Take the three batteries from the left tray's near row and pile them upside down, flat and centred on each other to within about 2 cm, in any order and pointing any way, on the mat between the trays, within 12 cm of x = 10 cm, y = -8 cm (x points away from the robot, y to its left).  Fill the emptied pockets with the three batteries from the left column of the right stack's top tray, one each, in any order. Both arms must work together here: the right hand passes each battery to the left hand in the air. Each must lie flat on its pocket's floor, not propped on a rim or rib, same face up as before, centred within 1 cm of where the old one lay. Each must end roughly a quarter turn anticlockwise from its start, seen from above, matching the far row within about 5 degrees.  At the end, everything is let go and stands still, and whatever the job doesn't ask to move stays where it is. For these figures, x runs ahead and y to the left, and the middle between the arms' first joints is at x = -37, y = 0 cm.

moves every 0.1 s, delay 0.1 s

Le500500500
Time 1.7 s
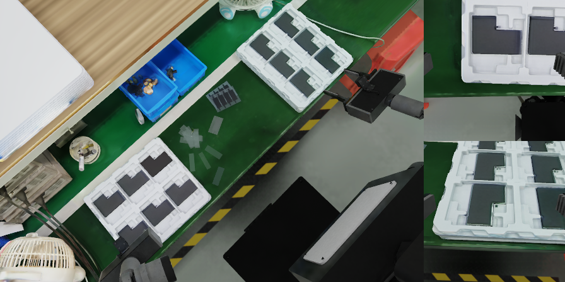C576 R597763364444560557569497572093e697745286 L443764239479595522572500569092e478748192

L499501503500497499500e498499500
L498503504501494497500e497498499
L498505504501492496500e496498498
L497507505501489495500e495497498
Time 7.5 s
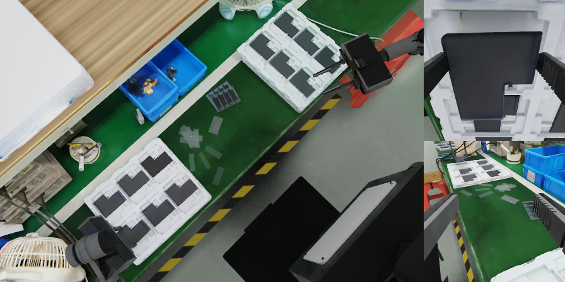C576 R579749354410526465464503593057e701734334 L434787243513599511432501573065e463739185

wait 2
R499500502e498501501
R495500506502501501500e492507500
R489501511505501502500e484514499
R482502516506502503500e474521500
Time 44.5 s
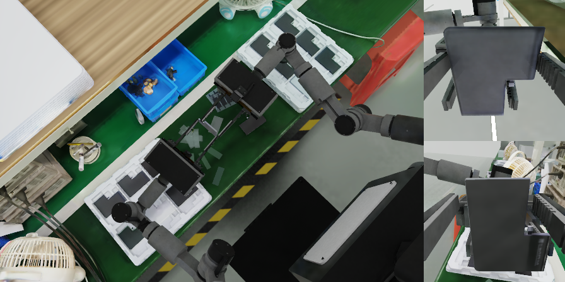C576 R498732315434513426425493566057e593734319 L497743318565475572425493566065e498739222

hold
hold
hold
hold
R500500500500500500475
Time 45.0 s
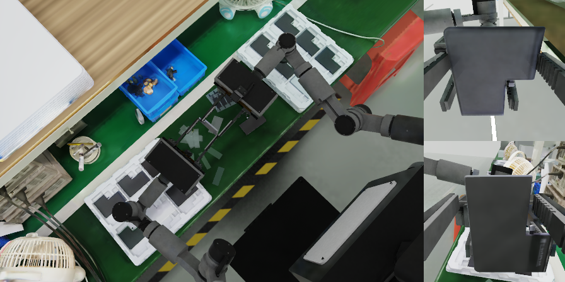C576 R498732315434513426425493566057e593734319 L497743319565475572425493565065e498739222

R500500500500500500475
R500500500500500500485
R500499500500500500490
R500500500500500500490
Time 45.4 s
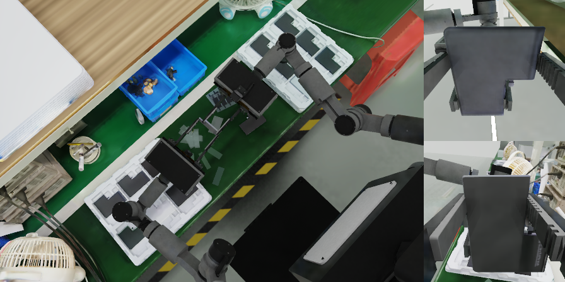C576 R498732315434513426425493566043e593734319 L497743319565475572425493566065e498739222

R500500500500500500490
L500500499501500500522
L500500499501500500522
L499499499500500500514
L498498498
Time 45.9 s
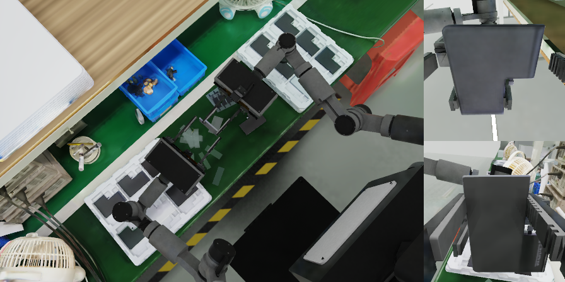C576 R498732315434513426425493566043e593734319 L497742319565474572425493565086e498739222

L496496495
L494495493
L493494492
L493494491
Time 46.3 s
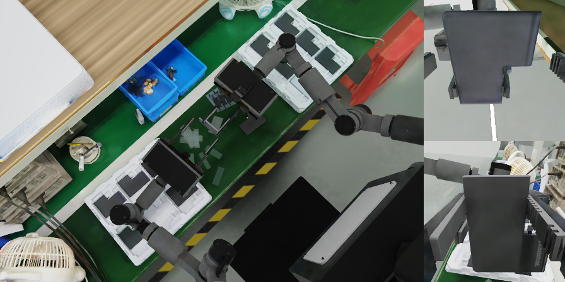C576 R498732315434513426425493566043e593734319 L495740317565474572425493565086e498740222

L493494491
L493494492
L493494492
L493493491
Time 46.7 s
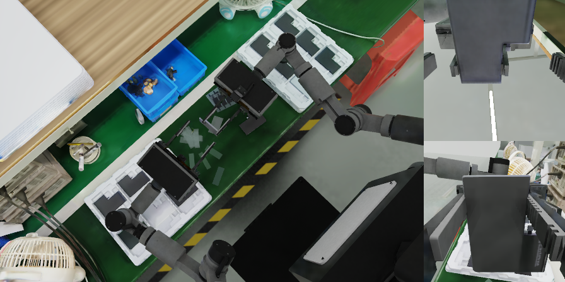C576 R498732315434513426425493566043e593734319 L493737314565474572425493566086e498740221

L492493491
L492494492
L496497496
hold
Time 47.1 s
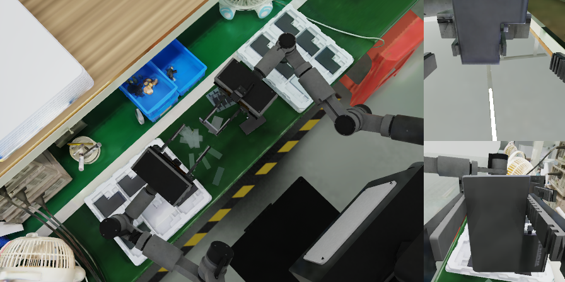C576 R498732315434513426425493566043e593734319 L490735310565474572425493565086e498741220

hold
hold
R500505497501499498490e500500500
R502517490504497492490e499499500
R504533484509496485490e498499498
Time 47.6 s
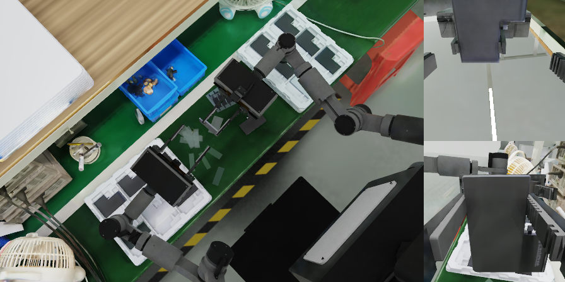C576 R499733314435515426424494565043e593734319 L489734310565474572425493565086e498741220

R508548481513495479490e498499497
R514560483517495474490e497499497
R521566491521496471490e497499497
R527567502524498470490e497499497
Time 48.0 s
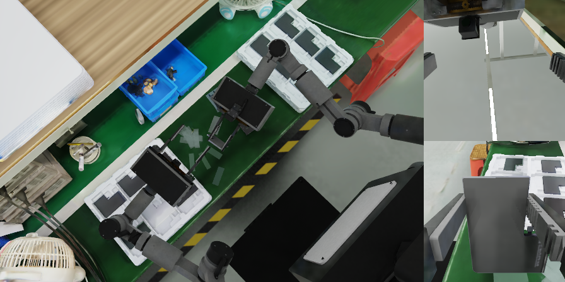C576 R504756307452551429421508560043e592733319 L489734310565474572425493565086e498741220

R532564515527501470490e497499496
R535556527529504471490e497500496
R535545536530506474490e498500497
R532532542529507479490e498500497
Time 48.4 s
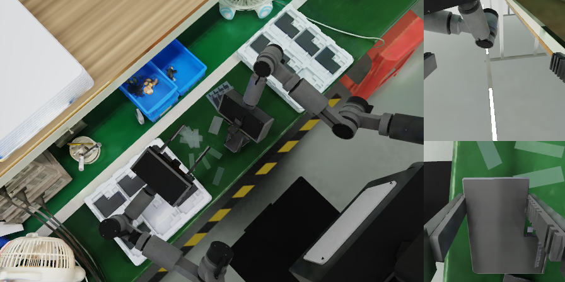C576 R516780313479587455427517566043e591733317 L489734310565474572425493565086e498741220

R528519543527507483490e498500498
R522509538523507487490e499500499
R515503530517505492490e499500499
R509501517510503496490e500501499
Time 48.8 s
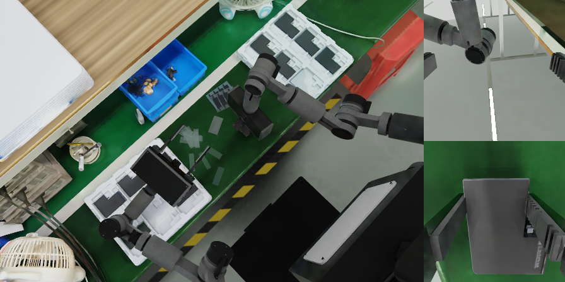C576 R529790332504600497439505579043e590732317 L489734310565474572425493565086e498741220

R503500506504501499490e500501500
hold
hold
hold
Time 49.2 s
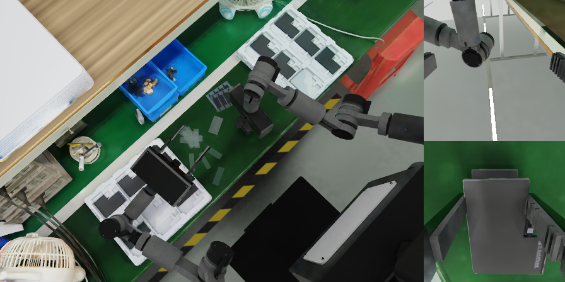C576 R530790336506600504441500581043e590733316 L489734310565474572425493565086e498741220

hold
R501504500
R501508500499501501490
R500510500
R500510500
R500509500
R501509500
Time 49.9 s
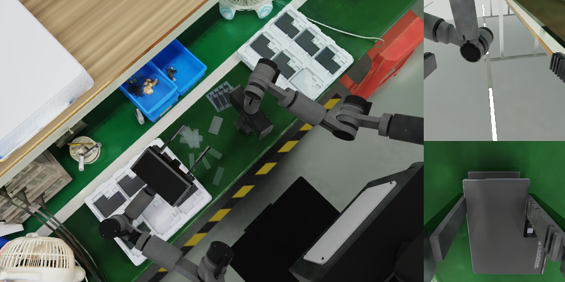C576 R530794336505600503441500581043e591734316 L489734310565474572425493565086e498741220

R500506500
R500504500
R500504500
R500504500
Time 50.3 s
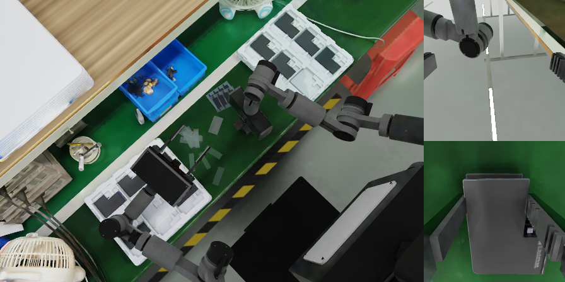C576 R530796336505600503441500581043e592735316 L489734310565474572425493565086e498741220

R500503500
R500501500499500501514
R500500500499500501514
R500499500500500500508
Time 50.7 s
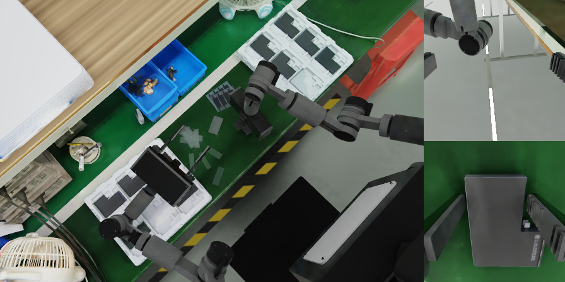C576 R530797336504600503441500581052e592735316 L489734310565474572425493565086e498741220

hold
R500494500
R500489500
R500489500
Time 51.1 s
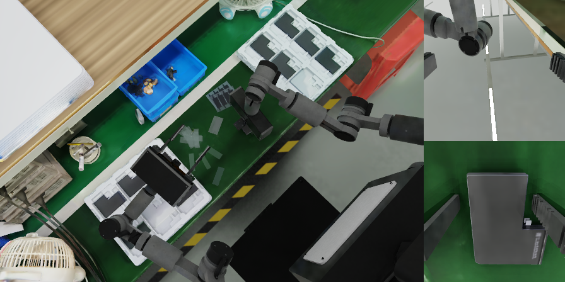C576 R531796336505600503441501581055e592735316 L489734310565474572425493565086e498741220

R500489500
R500488500
R500488500
R500493500
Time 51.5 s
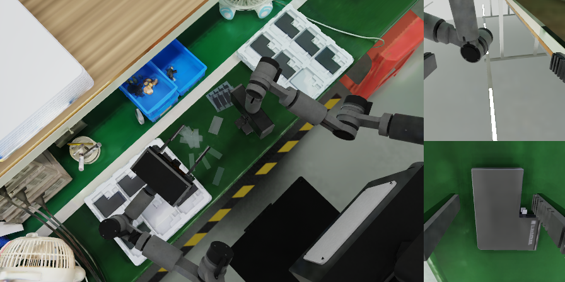C576 R531792336505600503442501581055e592734316 L489734310565474572425493565086e498741220

hold
hold
hold
R500499504500504502500e502501500
R501496515499515505500e507506502
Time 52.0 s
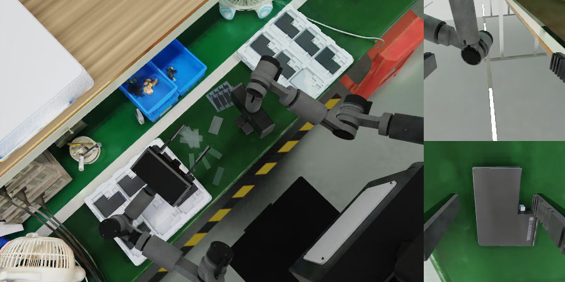C576 R531790336505600503442500581055e591734317 L489734310565474572425493565086e498741220

R505493532499529510500e512511504
R516493549499542513500e520517504
R531492563499550513500e524519505
R549493573500554512500e526519505
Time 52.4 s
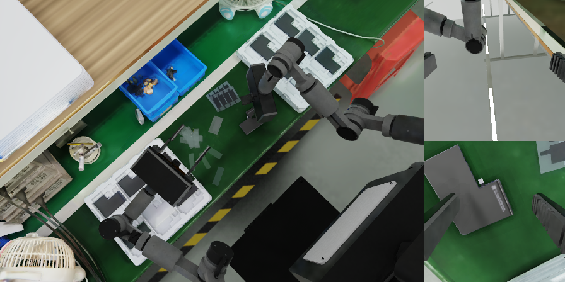C576 R535786352488599503489496599055e598739318 L489734310565474572425493565086e498741220

R564495573500555511500e527519504
R570497564501550508500e526516503
R562498548502539505500e521512502
R541499528501524503500e513507501
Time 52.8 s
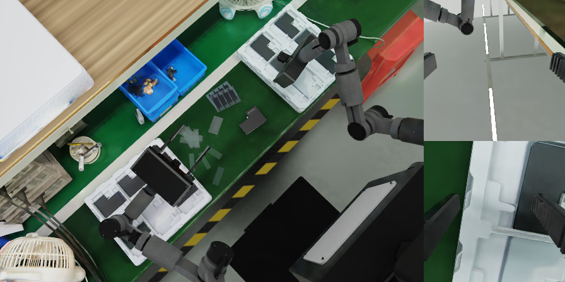C576 R561784381481597517563499578055e608746320 L489734310565474572425493565086e498741220

R517500510500509501500e505503500
R503500502
hold
hold
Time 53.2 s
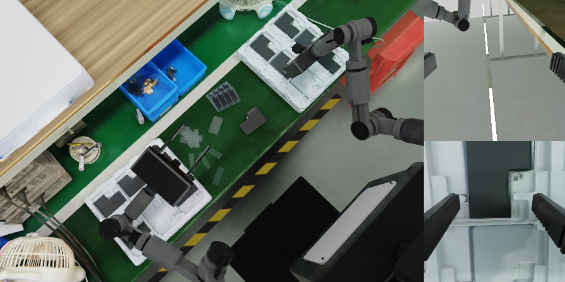C576 R569784386482596520574500568055e611748320 L489734310565474572425493565086e498740220

hold
R501504497500499500500 L501501500495501507500
R501508494 L502502500491501514500
R501509494 L502503500490502515500
R501508495500499500500 L501503500490502515500
R501508497 L501503501490502516500
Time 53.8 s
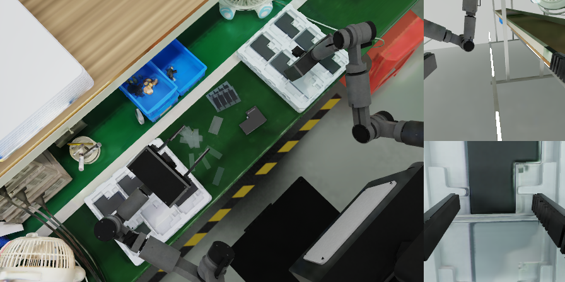C576 R569787384482596520573500568055e612749318 L489736309569496572428488568086e497740221

R500509498 L501503501490502516500
R500509498 L501503500490502516500
R500509499 L501503500490502515500
R500507500 L501502500490502515500
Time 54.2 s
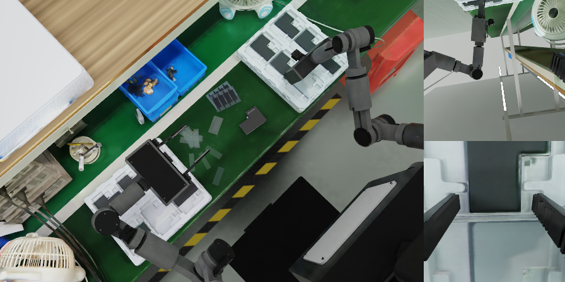C576 R570790384482596520573500568055e613750316 L490738309569521569433483572086e495737223

R500506500 L501502500490502516500
R500505500 L501502501490502516500
R500505500 L500503501490502515500
R499503500500500500476 L500502500490502515500
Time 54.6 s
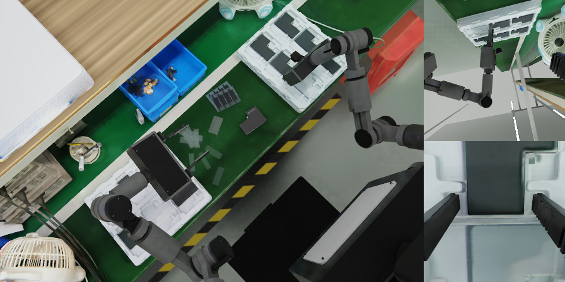C576 R569792384482596520572499569055e614751315 L490739309562549561441480578086e492732227

R499501500500500501476 L501502500490502516500
R502503497499501500485 L501502500490502516500
R501498499500500500489 L500502500490502515500
R500496499500500500490 L500502500490502515500
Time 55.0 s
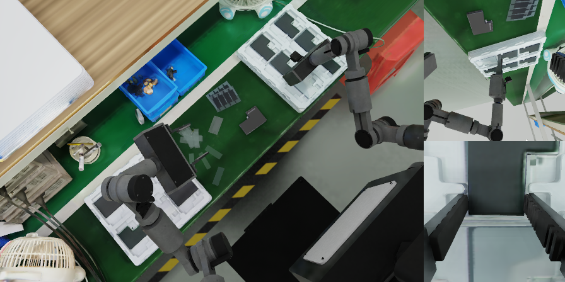C576 R569792384481596521572500569043e614751315 L490740309551569551447479582086e490727231

R500493500500500500490 L501502500490502515500
R500495500 L500500500494502509500
R500495500 L500500500495502508500
R500494500 L500501500493501511500
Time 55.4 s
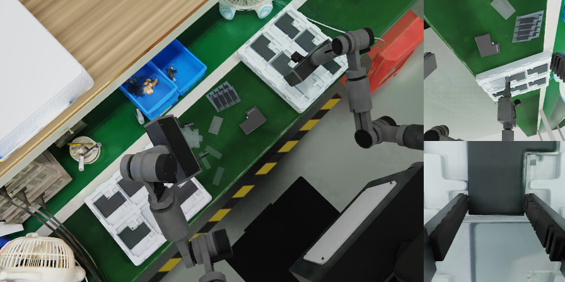C576 R570791383481596519572500569043e614751315 L491740309537585539455480587086e489720236

R500494500 L500501500494501510500
R500495500 L501500500494501509500
R500495500 L500500500494501508500
R500495500 L500500501495501508500
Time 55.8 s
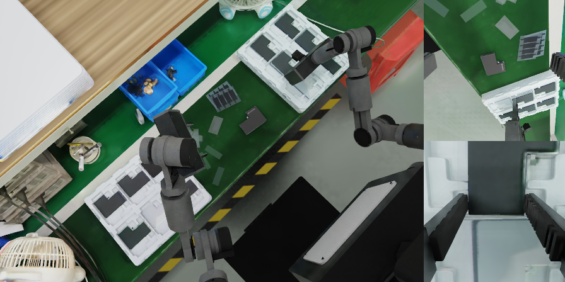C576 R570789383481596519572501569043e613750316 L490741309525592529459483589086e490716239

R500496500 L500501500496501507500
R500494500 L500497500494502510500
R500491500 L498494499491502514500
R500490500 L499492499490502516500
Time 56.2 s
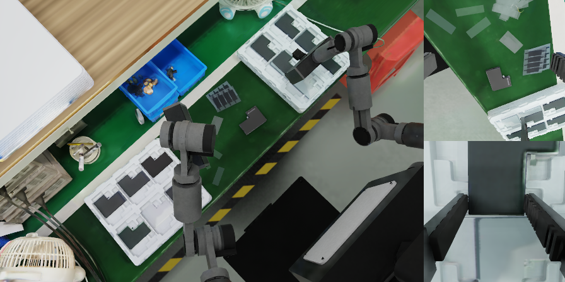C576 R570786382481596519573501569043e612749317 L490740309511597520463486592086e491710242

R500490500 L499492500489502516500
R500495501 L500495500494501509500e502482507
L500497501e497495500
hold
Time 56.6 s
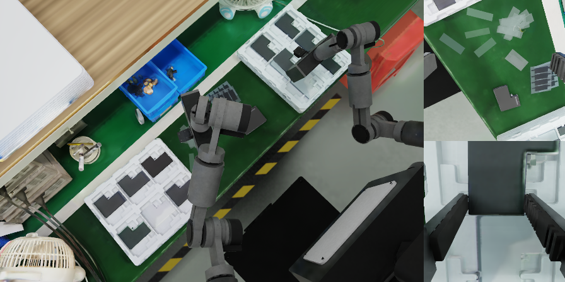C576 R570783383481596519573501569043e611748318 L491738309495599509468490594086e494701246

hold
hold
R478494488500493502490e492496497
R425477455500474506490e473486489
R377452411502452510490e455473479
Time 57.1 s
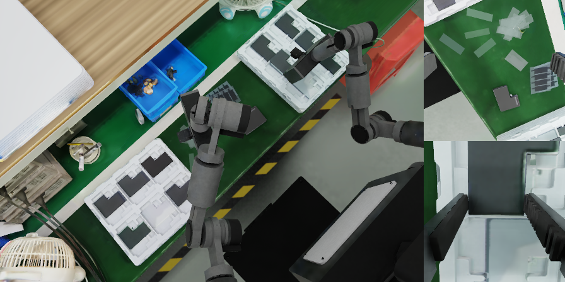C576 R561781378477596517565502576043e609747317 L491737309495599509468490594086e493701246

R421466438502468507490e471482485
R424456420505465507490e469477481
R406436377510447509490e460465471
R443456417506466506490e474476480
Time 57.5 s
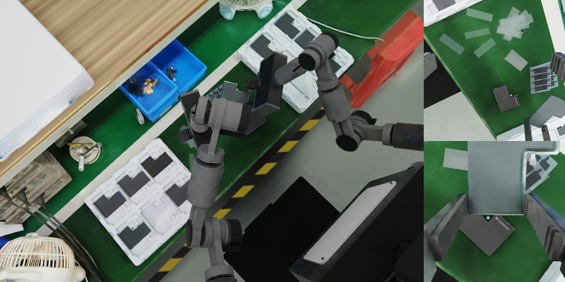C576 R520761341459591503506500600043e594737309 L491737309495599509468490594086e493701246

R468468434506474504490e483481484
R473471437507475504490e485483484
R487484467503488502490e493491491
R498497495
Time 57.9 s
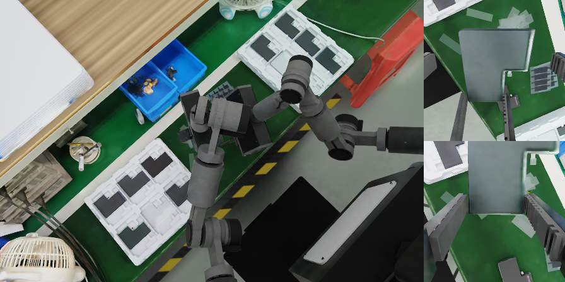C576 R504747312454589493466490594043e585728301 L491737309495599509468490594086e493701246

hold
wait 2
R500494500
R499488499
R499491500
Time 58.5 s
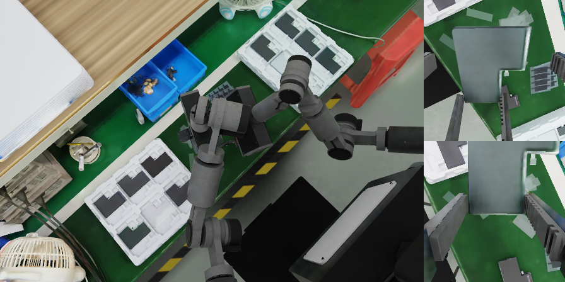C576 R504745311455589493466490593043e584727302 L491737309495599509468490594086e493701246

R499492500
R499489500
R499490499
R499492500e498497508
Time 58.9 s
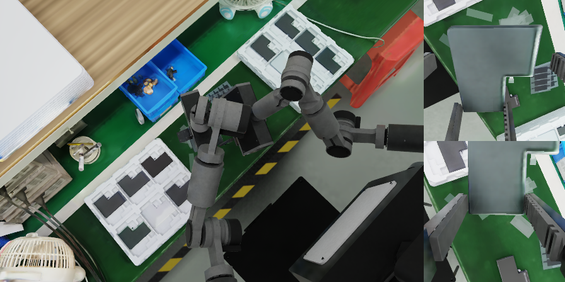C576 R504741311455589493465490593043e582724303 L491737309495599509468490594086e493701246

R499494500e499498509
R499495500
R500498499
hold
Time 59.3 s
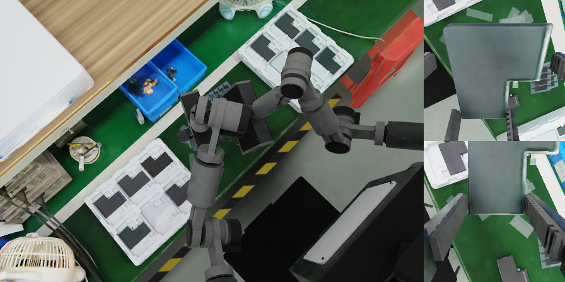C576 R504739311455589493466490594043e581723305 L491737309495599509468490594086e493701246

hold
hold
L500500500500500500468
L500500500500500500468
L500500500500500500478
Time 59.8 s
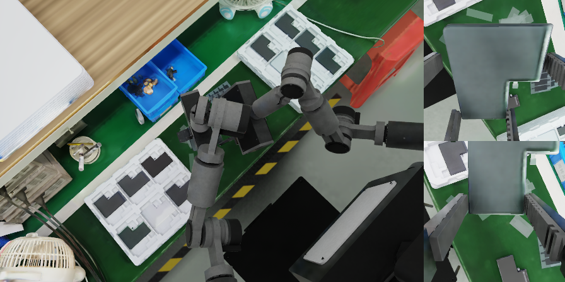C576 R504739311455589493466490593043e581723305 L491737309495599509468490594071e493701246

L500500500500500500490
L500500500500500500490
L500500500500500500490
R500500501501500501515
R500499500501500501515
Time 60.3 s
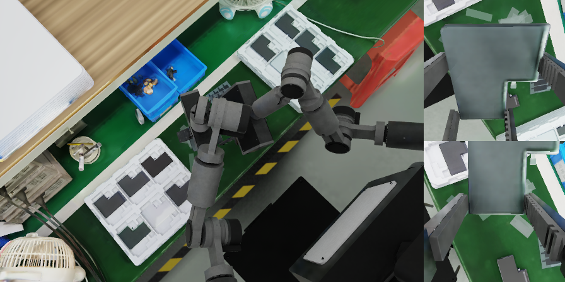C576 R504738311454589493466490593045e581723305 L491737309495599509468490594065e493701246

R501499500500500500508
R502498501
R506495502
R509493503
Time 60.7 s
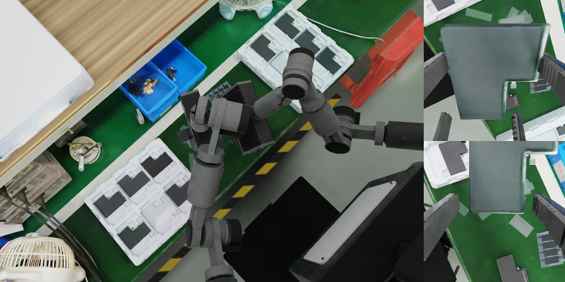C576 R504738311454589494466489593057e581723305 L491737309495599509468490594065e493701246

R509493504
R509492504
R505495502
hold
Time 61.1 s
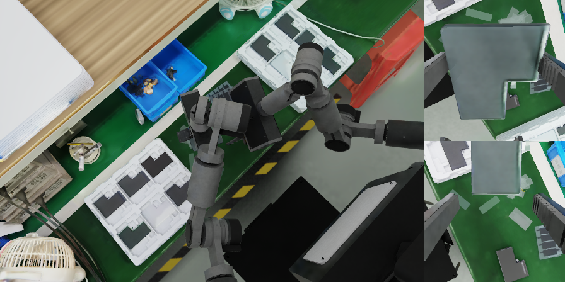C576 R508735313454589494466489594057e581722306 L491737309495599509468490594065e493701246

hold
hold
L495507497500499498490e496507497
L482526490500495494490e485523487
L466549478500491491490e472542473
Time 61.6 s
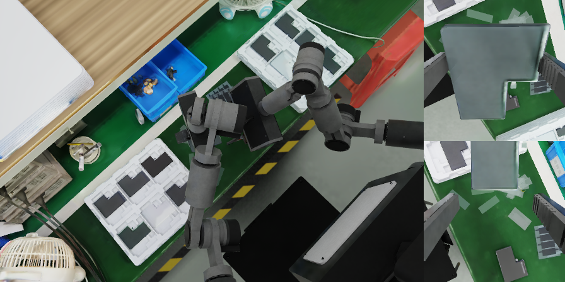C576 R508735313454589494466489594057e581722306 L488740308497600509466490593065e491704244

L454567462500487489490e466556458
L449579446499485489490e466564442
L447579432499484492490e470562430
L450571424498485495490e477553426
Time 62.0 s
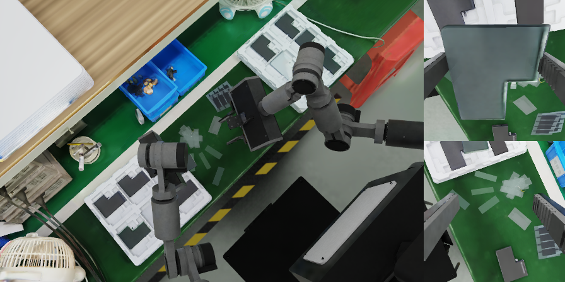C576 R508735313454589494466489594057e581722306 L469768290510599510447497585065e478725225

L460559424497488497490e484541429
L473541439497491499490e491527442
L484523462498495501490e495514464
L494509484e499506485
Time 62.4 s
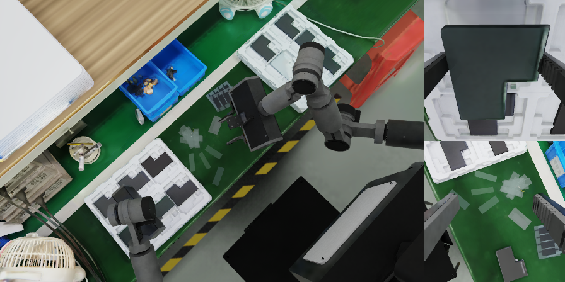C576 R508735313454589494466489594057e581722306 L453790262511599508434501575065e472741200

L499502497
hold
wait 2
L501503501
L502507501
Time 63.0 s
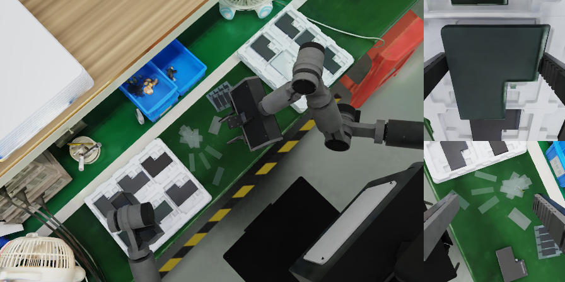C576 R508735313454589494466489594057e581722306 L452791260511599508433501574065e471742196

L502508500
L501508500
L500509500
L500509500
